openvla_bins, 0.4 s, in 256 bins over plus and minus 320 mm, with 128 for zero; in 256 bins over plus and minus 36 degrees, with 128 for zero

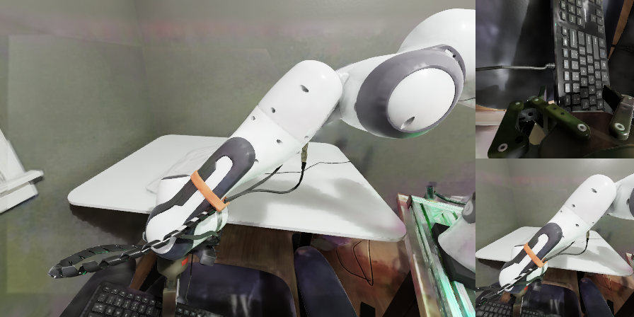R -167 387 493, -4 100 8, 21 8 -97, 89. Camera 440, 1 -91 -42

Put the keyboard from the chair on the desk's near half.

128 128 128 126 127 129 255
